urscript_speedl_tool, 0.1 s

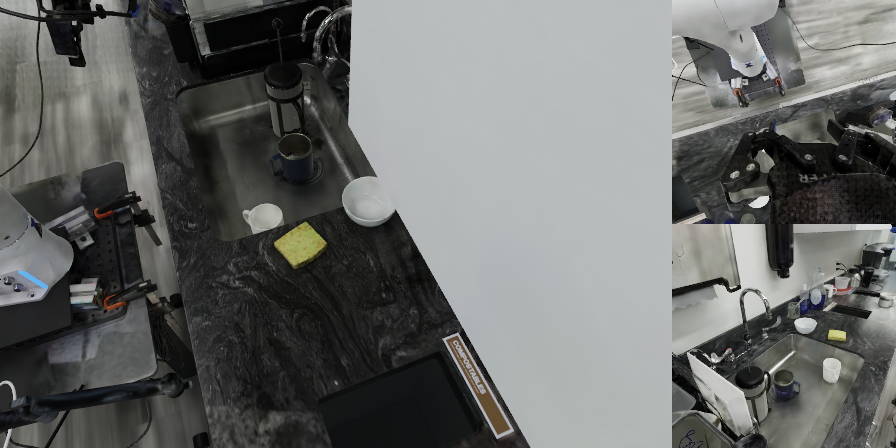R -407 438 648, -23 96 13, -9 -15 98, 88. Camera 800, 0 83 56, 100 0 0

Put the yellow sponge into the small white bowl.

speedl(in_tool([-0.215, -0.131, 0.063, 0.13, -0.11, -0.32]), a=5)
rq_move(0)
